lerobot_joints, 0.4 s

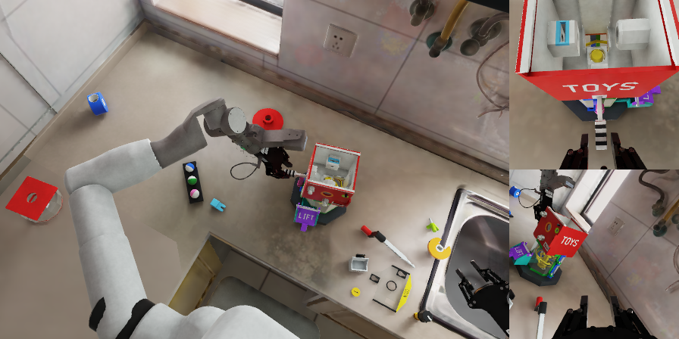R joints 92 97 -113 -91 59 -51 45, 411 -336 247, 54 84 -5, 71 -43 56, 27. L joints -75 55 75 -92 -38 37 -57, 485 133 142, 15 -60 -79, -98 -22 -2, 28. Camera 99 26 1024, 36 19 -91, 47 -88 0
{"right_j1.pos": 91.9, "right_j2.pos": 97.1, "right_j3.pos": -113.3, "right_j4.pos": -91.2, "right_j5.pos": 59.2, "right_j6.pos": -51.0, "right_j7.pos": 44.7, "right_grip.pos": 39, "left_j1.pos": -75.2, "left_j2.pos": 54.5, "left_j3.pos": 75.0, "left_j4.pos": -92.0, "left_j5.pos": -38.3, "left_j6.pos": 37.3, "left_j7.pos": -57.1, "left_grip.pos": 39}

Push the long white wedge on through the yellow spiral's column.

{"right_j1.pos": 91.9, "right_j2.pos": 97.1, "right_j3.pos": -113.3, "right_j4.pos": -91.2, "right_j5.pos": 59.2, "right_j6.pos": -51.0, "right_j7.pos": 44.7, "right_grip.pos": 39, "left_j1.pos": -73.8, "left_j2.pos": 53.1, "left_j3.pos": 75.3, "left_j4.pos": -91.7, "left_j5.pos": -38.2, "left_j6.pos": 37.0, "left_j7.pos": -55.1, "left_grip.pos": 35}
